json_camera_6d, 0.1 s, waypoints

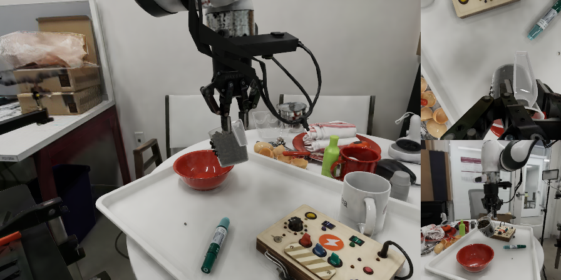R 51 -29 573, 8 93 35, -93 20 -32, 27. Camera 405, -5 -92 -39
{"arm": {"position": [0.051, -0.029, 0.573], "rotation": [0.367, 0.298, -0.881, -0.927, 0.198, -0.319], "gripper": 0.027}}

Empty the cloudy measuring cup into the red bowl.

{"arm": {"position": [0.050, -0.025, 0.582], "rotation": [0.404, 0.254, -0.879, -0.911, 0.202, -0.360], "gripper": 0.000}}
